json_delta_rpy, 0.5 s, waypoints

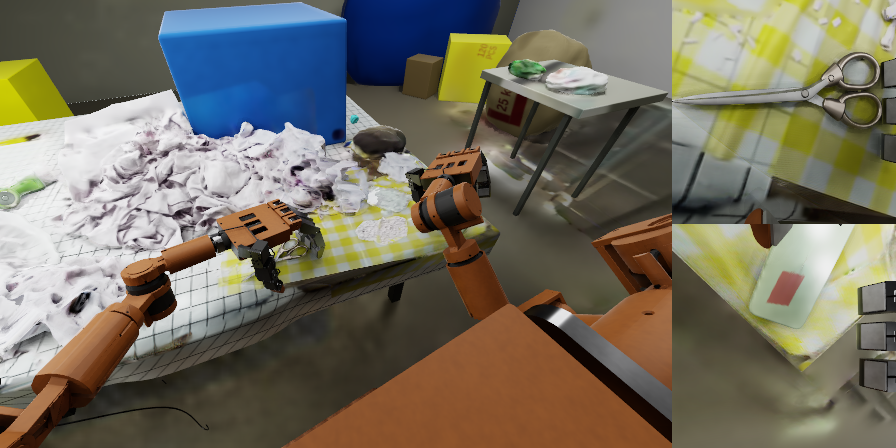R 484 -601 74, -32 2 -95, 34 93 -10, 84, tips -131 -41 140, -187 -136 128, -166 -167 125, -139 -192 113. L 537 -122 27, -18 20 -96, 81 -54 -26, 110, tips -133 42 141, -203 167 114, -178 196 108, -148 221 102. Base. Head -29 43. Camera 75 -27 611, 64 -35 -68, -49 -87 -2

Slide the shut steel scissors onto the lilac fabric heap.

{"right": {"position": {"x": -0.2, "y": -0.1, "z": 0.0}, "grip": 0.73, "thumb": {"thumb_x": 0.1, "thumb_y": -0.5, "thumb_z": -0.3}, "index": {"index_x": 0.6, "index_y": 0.4, "index_z": 0.2}, "middle": {"middle_x": 0.5, "middle_y": 0.4, "middle_z": 0.2}, "ring": {"ring_x": 0.3, "ring_y": 0.3, "ring_z": 0.1}}, "left": {"position": {"x": 6.6, "y": 49.6, "z": -0.1}, "rotation": {"roll": 0.0, "pitch": -0.1, "yaw": -1.5}, "grip": 0.90, "thumb": {"thumb_x": 0.2, "thumb_y": -0.3, "thumb_z": 0.2}, "index": {"index_x": -0.4, "index_y": 0.3, "index_z": -0.2}, "middle": {"middle_x": 0.3, "middle_y": -0.3, "middle_z": 0.0}, "ring": {"ring_x": 0.5, "ring_y": -0.4, "ring_z": 0.4}}, "head": {"pan": 0.1, "tilt": 0.0}}
